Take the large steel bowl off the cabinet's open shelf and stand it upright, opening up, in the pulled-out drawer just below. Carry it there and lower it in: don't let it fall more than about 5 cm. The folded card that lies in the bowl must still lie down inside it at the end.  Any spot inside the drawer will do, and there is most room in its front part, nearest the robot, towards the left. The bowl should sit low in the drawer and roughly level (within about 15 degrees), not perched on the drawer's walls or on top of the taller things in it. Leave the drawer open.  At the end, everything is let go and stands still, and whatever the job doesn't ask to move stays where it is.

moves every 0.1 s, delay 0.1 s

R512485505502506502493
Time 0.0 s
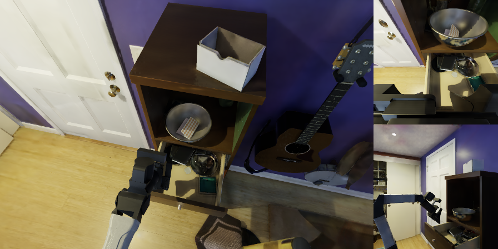C556 R473690320518567572597500476073

R524471510504512505493
R536462517505517507489
R541467519504520510500
R541478522503521512489
R541483524503522512500
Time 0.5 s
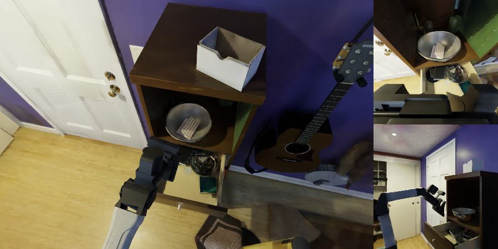C556 R484674326527561575592507461055

R539489524503521512491
R538493523503521511500
R532499518502518510500
R532503519502518510500
R533506520502517510500
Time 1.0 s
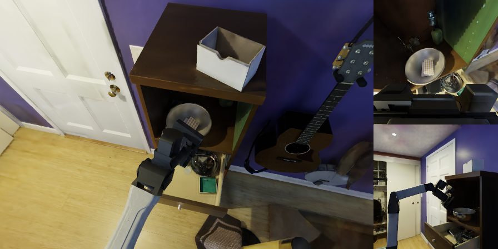C556 R498665336538558572579520442046

R533508521501517509500
R523513513499513507500
R519515511499511507500
R518514510499510506500
R520513510499510506500
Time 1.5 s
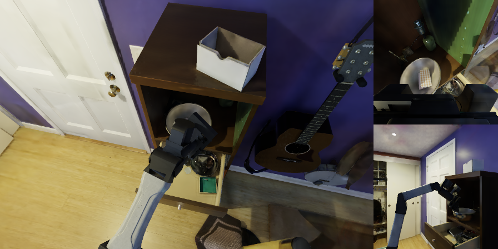C556 R507663343544558569568528433046

R519516509498509506500
R516517508498508505500
R514517507498507504500
R513516506497507504500
R514515506498507504500
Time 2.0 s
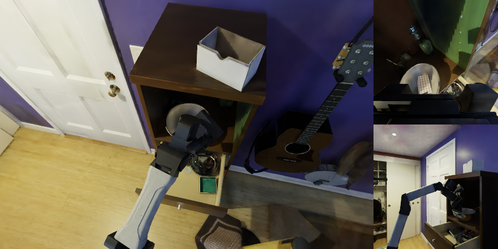C556 R511663346547557567563532429046

R515516506498507504500
R513517504497506504500
R511517503496505504500
R508517501496504504500
R507517501496503503500
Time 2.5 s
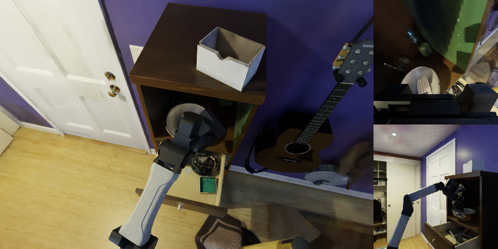C556 R514663348549557566559534427046

R507517500496503503500
R507517500496503503500
R506515500497503502500
R504511501498502501500
R501506500
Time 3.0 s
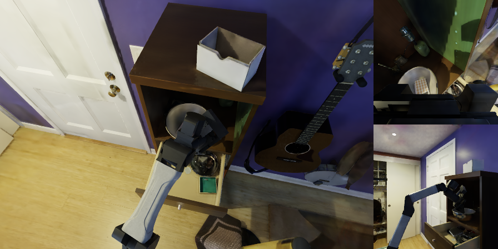C556 R515665348549560563557533425046

R500506500
R500505500
R499505500
R499503500
hold
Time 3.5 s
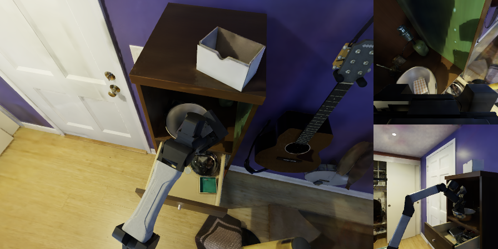C556 R516667348549560562556533424046

hold
R499497500
R499497500
R499497500
R499497500
R499497500
R499497500
R499497500
R501507506
R502515510
R502523510
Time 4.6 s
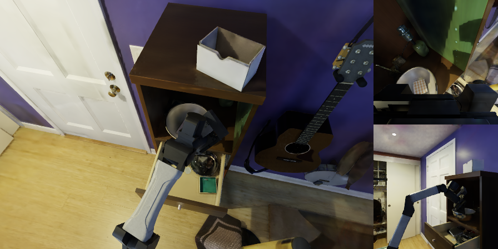C556 R517668349550559563556533424046

R501521506
R500514506
R500511506
R499513506
R498514506
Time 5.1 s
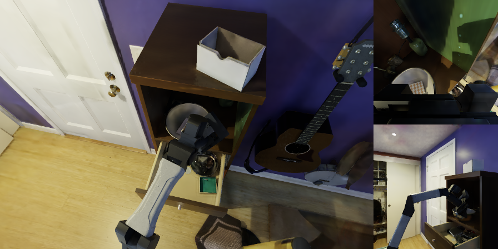C556 R518674352550559563556533424046

R498514506
R498514506
R497515507
R497515506498499502500
R497514505498499502500
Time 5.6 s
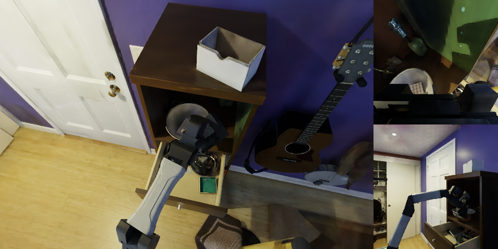C556 R519676353551559563556533424046

R496513505498499502500
R496513505497499502500
R496512505497499502500
R496512505498499502500
R497510504
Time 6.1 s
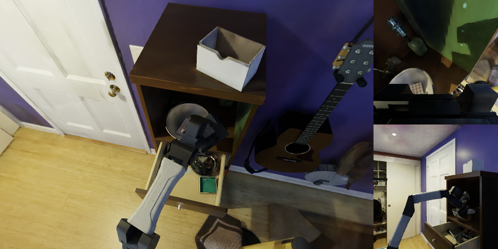C556 R519677354551559563556533424046

R497506502
R498504501
R499504500
R499503500
R500503500
hold
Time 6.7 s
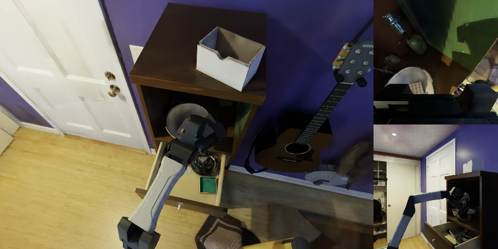C556 R518679355550560562556533424046

hold
hold
hold
hold
R500500500499500500460
R500500499499500500460
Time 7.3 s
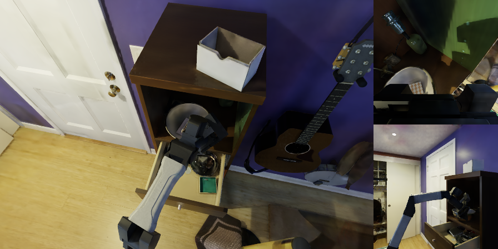C556 R518679355550560562555533424039

R500499500500500500469
R500496500501500499490
R501495500501500499491
R500496500501500499491
R500496500501500499491
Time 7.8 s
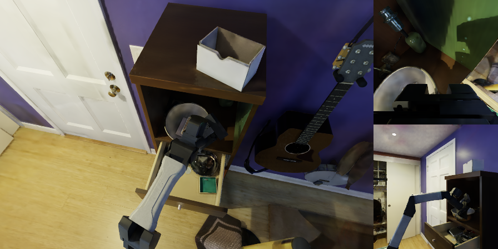C556 R518680355549562562555533423010

R500485498501497499491
R501475496501495500491
R501468487501488500491
R501464481503481500491
R501469469504478500492
R498471462505476499492
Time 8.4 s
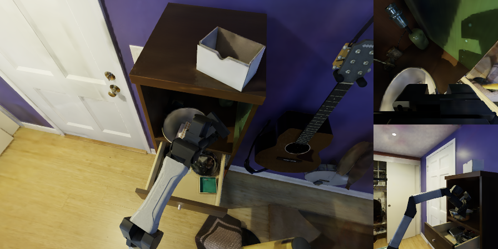C556 R517677350540566564562532428009

R492472469506480499492
R484473465506478499492
R480477461507477499492
R480480465506480500492
R483486466507480499492
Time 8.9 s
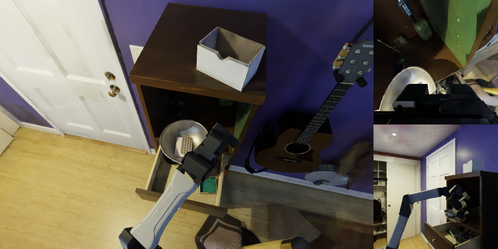C556 R517677337521568570575534444009

R484490471507479499492
R484493474507480499492
R488495483507483499492
R487495489507486499492
R488494493507488498492
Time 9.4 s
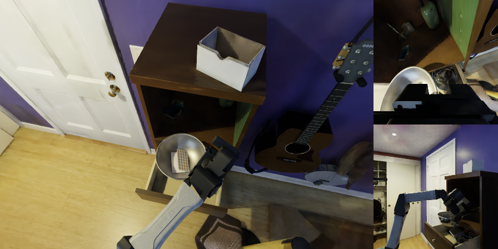C556 R515682328504568573584538460009

R490491494507490498492
R493488495507492497492
R495486495507494497492
R495488495507494498492
R496489495506495499492
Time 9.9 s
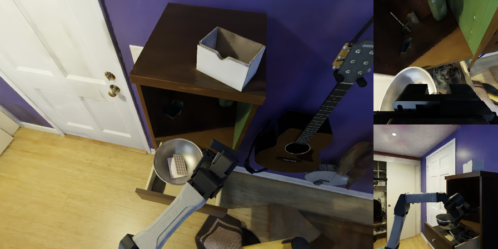C556 R512687327496568573587539469009

R496489495506495499492
R497487496506496499492
R497487496506497499492
R497486496505498499492
R497486496505499499492
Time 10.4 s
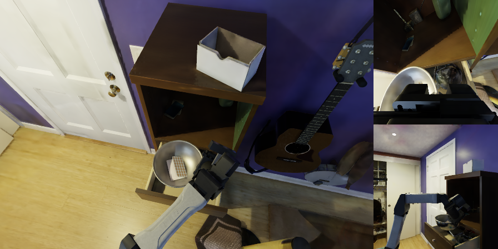C556 R512688327493567574588539474009

R497486497505500499492
R497486497505500499492
R497485496504500499492
R498485497504500499492
R498489499
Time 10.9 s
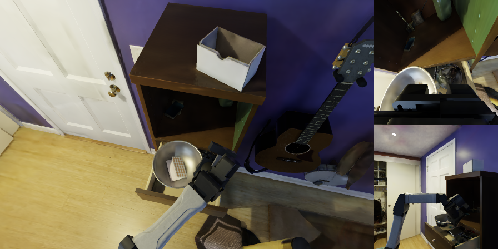C556 R512687326493565576588539475009

R499495500
hold
R501501501
R501501501
R501501501
R501501501
R501501501
hold
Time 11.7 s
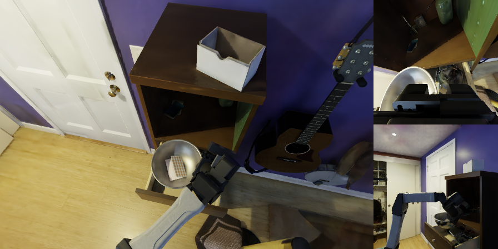C556 R511684326493563577589539476009

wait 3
R500516500499500500492
R499531500498500501492
R496533497496500502492
R493536494496500503492
R496531496
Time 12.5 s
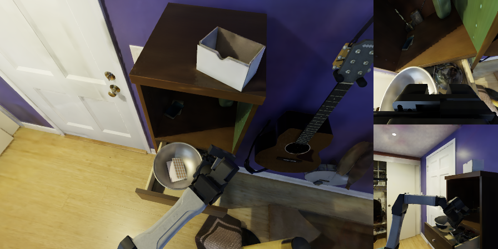C556 R512692327493564577588540475009

R494528495
R492524493
R493518493
R492515493
R492512493
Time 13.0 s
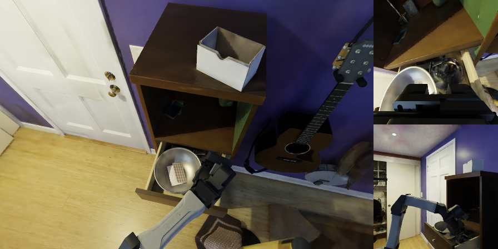C556 R511704326492564576588540475009

R493510494
R494509495
R495508496
R495508496
R495509495
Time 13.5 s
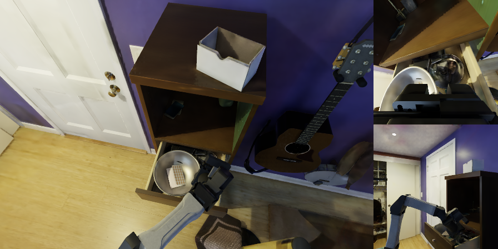C556 R511708325493564576588540475009

R495510495
R495509495
R495509495497500501492
R495509495497500501492
R495509495497500501492
R496509494497500501492
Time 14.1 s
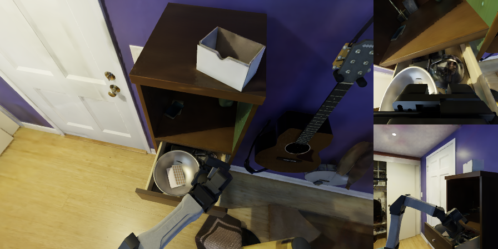C556 R510708325493563577589540476009

R497508495
R498506496
R499506497
R500504498
hold
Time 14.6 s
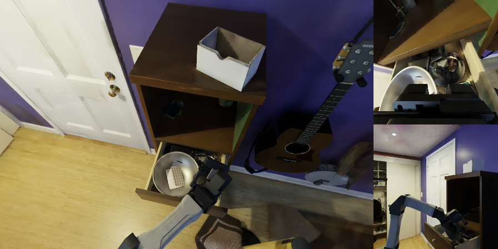C556 R509710324492564576588540475009

hold
hold
R501500500500500499522
R501500500500500499522
R501500500500500499520
hold
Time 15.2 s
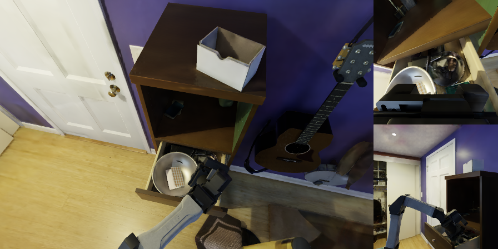C556 R509710324493565576588540474032

hold
hold
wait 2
R505487499
R510475498
R516455497
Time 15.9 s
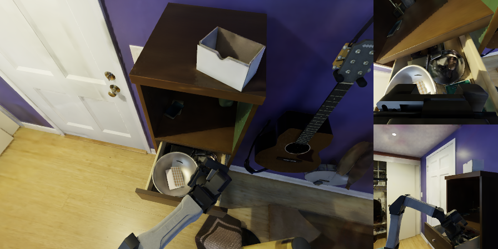C556 R508710322491566574587541474031

R524440497504500496500
R523439492505499497500
R519444488504498498500
R514467494503498499500
R511486502503498499500
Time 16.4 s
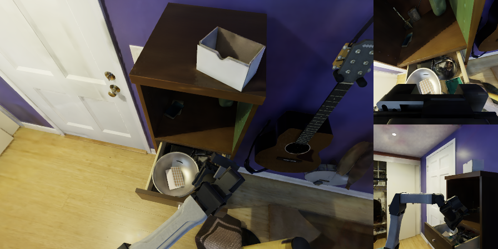C556 R513687316493566575588540473031

R507500506
R505504506
R505502506
R505500505
R504499504
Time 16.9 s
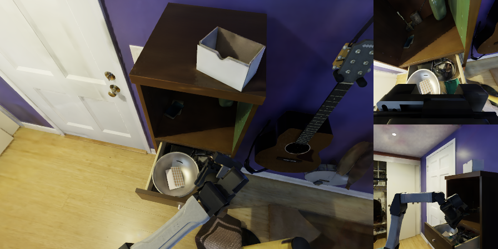C556 R515686317493565575588539474031

R503499502
hold
hold
hold
hold
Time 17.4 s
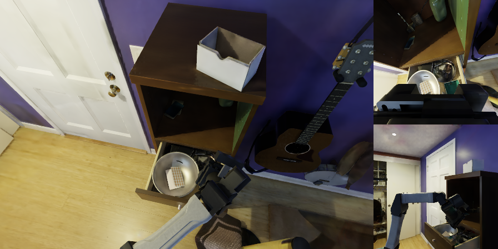C556 R516685318492564576588540475031

hold
hold
hold
hold
hold
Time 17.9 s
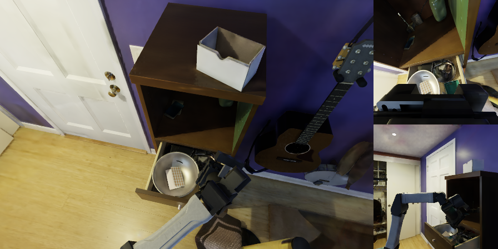C556 R516685317492565576588540475031

hold
hold
hold
hold
hold
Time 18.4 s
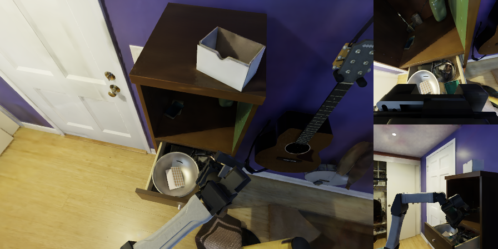C556 R516685317492565576588540475031

done
